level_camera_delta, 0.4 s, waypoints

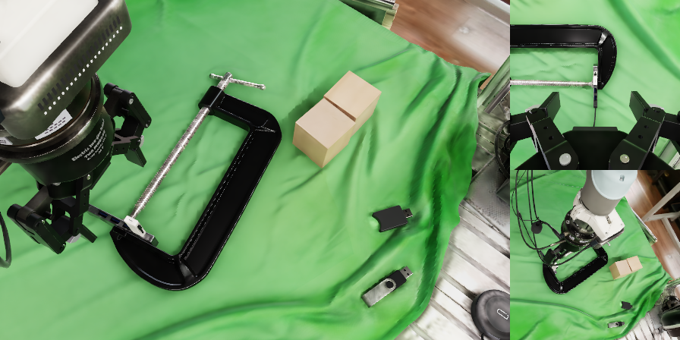R -147 415 178, 2 100 1, -44 2 -90, 87. Camera 563, 0 89 45, 100 0 0

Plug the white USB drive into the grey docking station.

R500496500500500500500
